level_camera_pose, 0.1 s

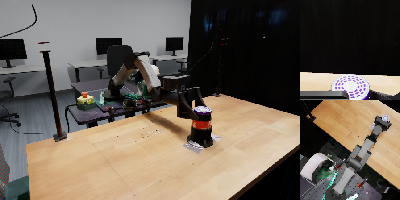R 200 293 655, 63 -9 -77, -77 0 -63, 73. Camera 400, 0 33 95, 100 0 0
R550573414563491423423500437073

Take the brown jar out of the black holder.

R550573414563491423423500437034
